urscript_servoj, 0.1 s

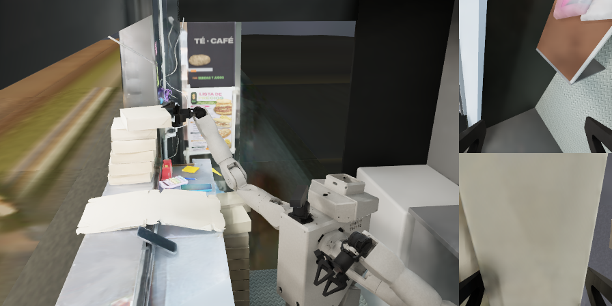R joints -13 -91 -63 51 12 34 68, 295 -941 375, 98 -18 1, -1 0 100, 89. L joints -42 71 100 -153 5 47 90, 281 325 46, 79 -2 -61, -61 -5 -79, 89. Torso joints -590. Base. Head -52 9. Camera 1191 1174 980, -50 -80 -34, -85 53 0
servoj([-0.2290, -1.5868, -1.1060, 0.8979, 0.2092, 0.5981, 1.1934]) # right
rq_move(3) # right
servoj([-0.7409, 1.2402, 1.7416, -2.6747, 0.0875, 0.8284, 1.5756]) # left
rq_move(2) # left
set_torso([-0.590])
set_base([0.000, 0.000, 0.0000])
set_head([-0.9104, 0.1591])

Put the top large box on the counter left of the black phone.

servoj([-0.2191, -1.5936, -1.0973, 0.8880, 0.2046, 0.6000, 1.1778]) # right
rq_move(3) # left
set_base([0.000, 0.000, 0.0002])
